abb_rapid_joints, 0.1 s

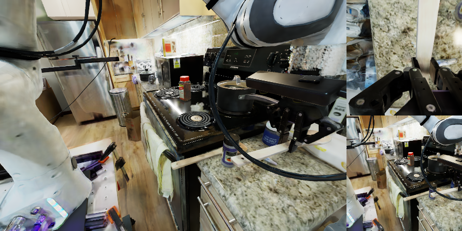R joints 4 20 -32 -112 13 131 -26, 551 -272 128, 0 -3 -100, 13 99 -3, 20. Camera 197 -389 356, 37 81 -45, 89 -44 -7
MoveAbsJ [4.0,20.5,-32.0,-112.3,13.3,130.6,-26.3], vmax, fine, tool0;
g_MoveTo 20.1;

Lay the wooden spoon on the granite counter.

MoveAbsJ [-0.8,28.0,-29.8,-105.7,18.2,129.6,-31.8], vmax, fine, tool0;
g_MoveTo 0.0;
